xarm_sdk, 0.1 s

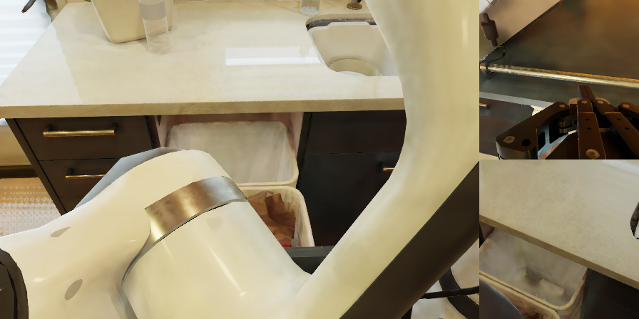R 207 341 9, 22 -43 -87, 59 77 -23, 1. Camera 5 423 479, 59 -41 -70, -57 -82 0
arm.set_servo_cartesian([206.7, 341.3, 9.1, -165.2, 25.2, 149.0])
arm.set_gripper_position(6)

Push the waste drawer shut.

arm.set_servo_cartesian([206.8, 355.6, -65.5, -165.1, 25.2, 147.1])
arm.set_gripper_position(2)
